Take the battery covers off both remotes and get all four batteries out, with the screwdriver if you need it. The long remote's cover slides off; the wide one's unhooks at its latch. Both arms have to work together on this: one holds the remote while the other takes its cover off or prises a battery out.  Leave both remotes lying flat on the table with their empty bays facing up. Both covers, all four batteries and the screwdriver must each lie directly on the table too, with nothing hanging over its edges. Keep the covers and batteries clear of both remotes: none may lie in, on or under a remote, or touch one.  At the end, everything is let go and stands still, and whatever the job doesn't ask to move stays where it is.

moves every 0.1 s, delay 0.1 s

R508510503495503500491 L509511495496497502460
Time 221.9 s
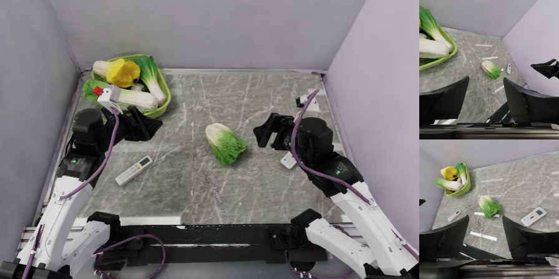C560 R542667364467533588591535521086 L461669369555521581576448461087

R516521506490507500491 L518522490492494505460
R519527508487508500493 L521528487490492506462
R522533509484510500500 L518533487488488507489
R521535507483509500500 L512535489488483508494
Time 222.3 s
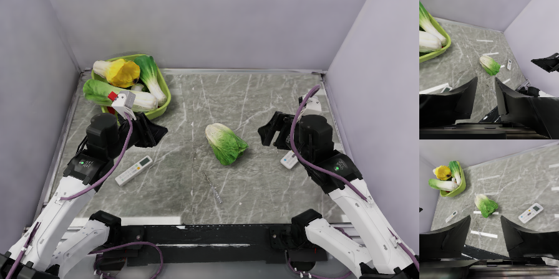C560 R546672367473540588593536512078 L469674364555529578578450463042

R519532505484509500500 L510532492489482508500
R520532505483509501500 L512535492488482508500
R521533505483509501500 L510536493487480508500
R521529505485509501500 L509534494488481508500
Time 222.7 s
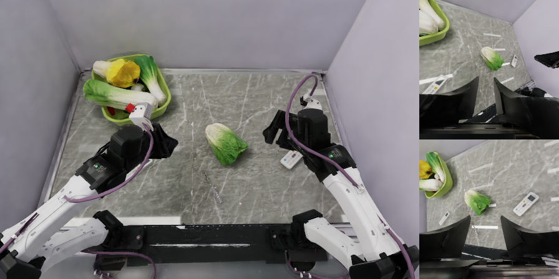C560 R552682371482555581594535497078 L476683359546541579585453475038

R521530505485509501500 L512533492489482508500
R521530505484509501500 L512528492490481507500
R520528505485509501500 L513518493492482504500
R521529506484510500500 L516515493492482504500
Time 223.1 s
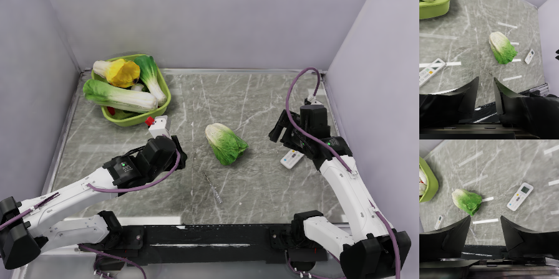C560 R560694374491570571592532480078 L483699353529560575593464493038

R521527506485510500500 L517516493492482504500
R520522507487510500500 L517516492493484504500
R522521509487510501500 L518520490492484505500
R522518511488511501500 L518521490492483506500
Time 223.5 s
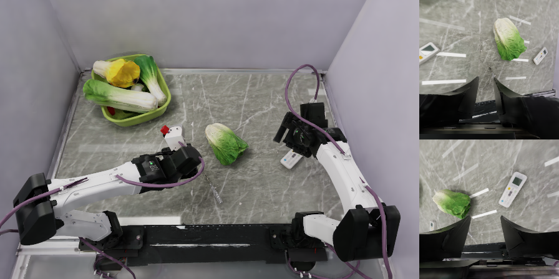C560 R566704376497580559590527467078 L489706350518568571595469505038

R521515512489510500500 L518517491493484505500
R522516512488511500500 L518520490492484506500
R523518512488511499500 L516522488491484507500
R523516511488511499500 L516519489492485507500
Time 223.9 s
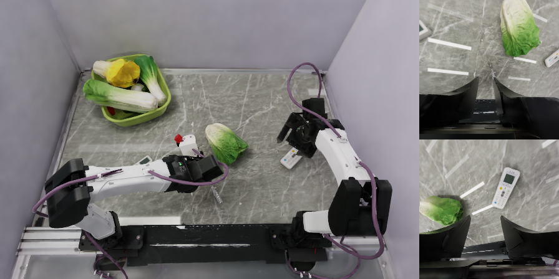C560 R573714379503589545586521454078 L498716345503577564595478521038

R525518511487511499500 L518522487491486507500
R525517510487511498500 L516522485491486507500
R525516510488511497500 L516521485490487507500
R520510506491509497500 L509514487492490506500
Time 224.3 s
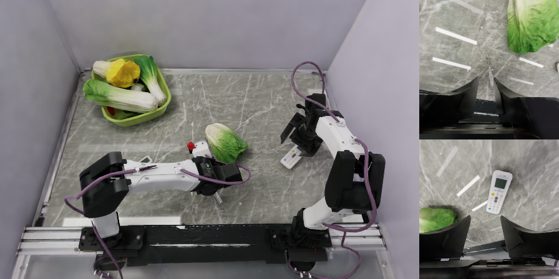C560 R578721383505594533582515445078 L505723343493581558594485532038

R517507504493508497500 L505511488493492505500
R516504504494507497500 L503508489494493505500
R517504505494507496500 L506507490494493505500
R516505504493506496500 L506508490494494505500
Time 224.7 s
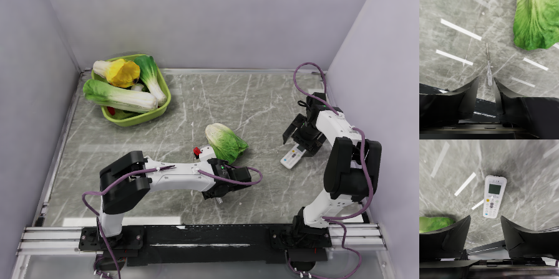C560 R582727385507597524578510438078 L509729340486585552591491540038

R514504503494506497500 L502507491495495505500
R513501502495505497500 L500504491496496505500
R513500502495505497500 L500503492496496505500
R513500502495505497500 L502503492496496505500
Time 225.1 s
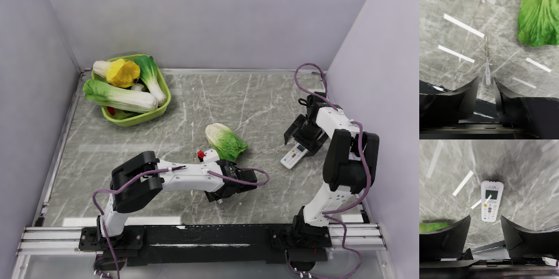C560 R584729385508598520576507436078 L511732339483586548590494543038

R513501502495505497500 L501503493496496505500
R511500501496504497500 L499502493497497505500
R510498499497503497500 L497499494498498504500
R508495500498503497500 L495497495498499504500
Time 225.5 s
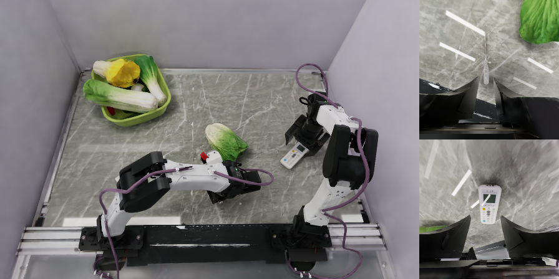C560 R585731386508598516575505434078 L513734338480587545589497545038

R508494500498503497500 L495496496499499503500
R508494500498503497500 L495496497499499503500
R508494500499502497500 L495496497499499503500
R507496500499502497500 L496496497499499503500
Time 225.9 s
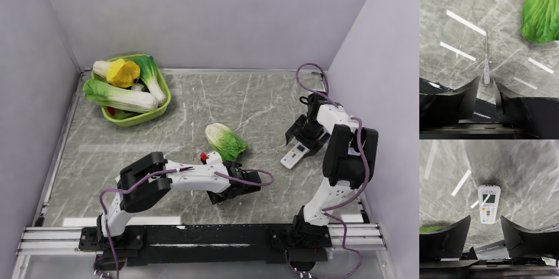C560 R586730387510598516574504433078 L512734337479587545589498546038

R504498498 L497497498
R502499499 L498499498
L497502499
L499502500
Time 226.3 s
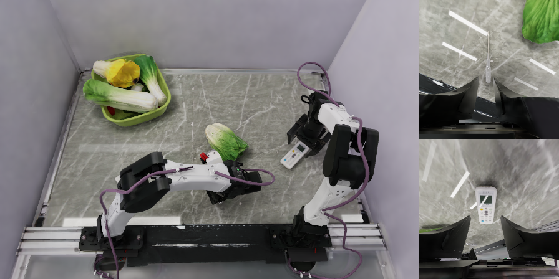C560 R588730386512598515573501432078 L512733337477587544589499547038

hold
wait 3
R499509501 L504504501
R500516501500501500500 L506508502
R500521502 L508510503500499499500
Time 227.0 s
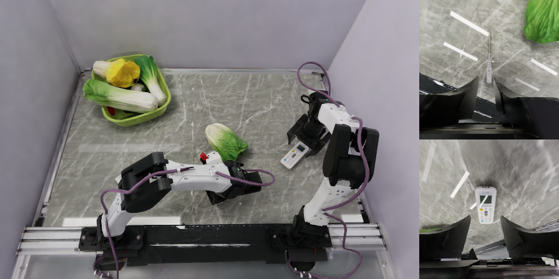C560 R588731387512598515573501432078 L512734336476587544588501547038

R500519500 L507509503
R499519497 L507508502
R499517495 L506508502
R499518495 L505509502
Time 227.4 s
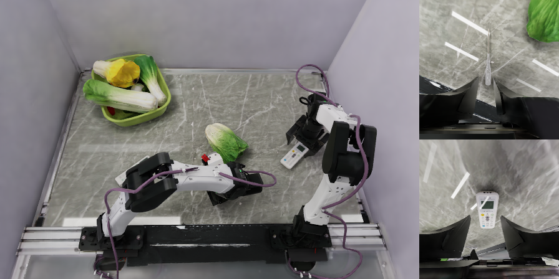C560 R588734388512598515573502431078 L513736337475587543588502547038

R499518495 L504512502
R499518494 L502513501
R499517494 L500514501
R499515494 L498513500
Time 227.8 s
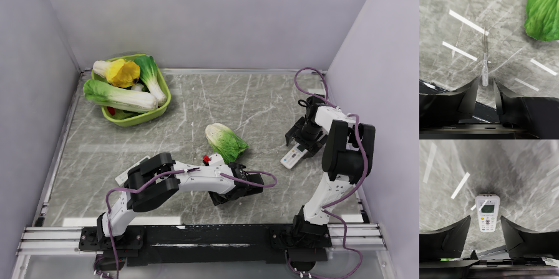C560 R588737388512598515573502431078 L514738337477587544588500547038

R499513494 L497512500
R499510494 L495510499
R499508494 L495509499
R499508493 L494508499
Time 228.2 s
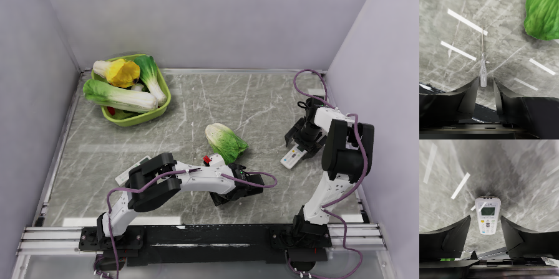C560 R588739388512598516573502431078 L515739337478587544588499547038

R499508493 L494508499
R499507493 L494507499
R499504496 L495506499
L498503500
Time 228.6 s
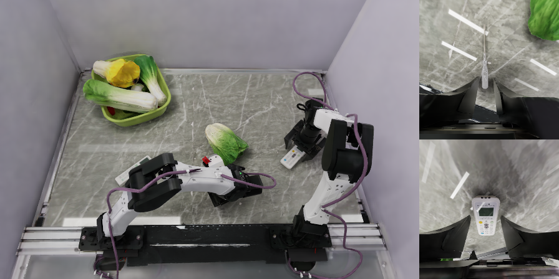C560 R588741387512598514573501431078 L514741337477587544588500547038

hold
hold
hold
hold
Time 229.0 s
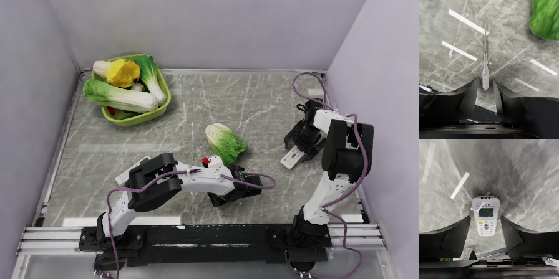C560 R588741387512598515573501431078 L514741337477587544588500547038

R500500499500501500461 L500501500500500500467
R500500499500501500461 L500501500500500500467
R500500500500501500472 L498500499500500501477
R500499500500500500490 L496500499499500502492
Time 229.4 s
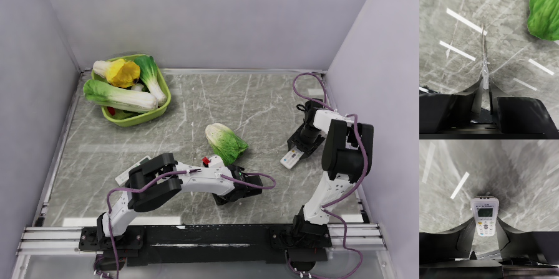C560 R588741387512598514572501431049 L515741337478587544588498547014

R500499500500500500490 L496500499499500502492
R500499500500500500490 L496500499499500502492
R500497500 L496498498
R500494500 L496495498
R500492500 L496493499
R500489500 L496491499
R500487501 L497488499
